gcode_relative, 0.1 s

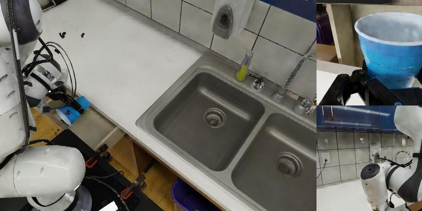R 275 293 208, 22 -29 -93, 1 95 -30, 70. Camera 37 -351 1098, 44 36 -83, 63 -78 0

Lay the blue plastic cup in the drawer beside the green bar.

G91 G1 X1.1 Y0.2 Z-6.0 A0.0 B0.0 C0.0 S30.2
